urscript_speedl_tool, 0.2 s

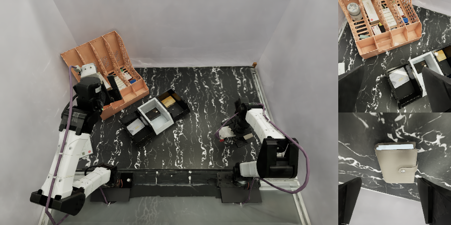R 349 886 392, 0 100 -6, -39 5 92, 92. L -276 613 464, -17 43 89, 96 -13 24, 92. Camera 962, -2 86 51, 100 2 0

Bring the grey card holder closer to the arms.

speedl(in_tool([0.020, -0.007, 0.085, 0.00, -0.01, -0.22]), a=5) # right
rq_move(0) # right
speedl(in_tool([0.000, 0.000, 0.000, 0.00, 0.00, 0.00]), a=5) # left
rq_move(0) # left
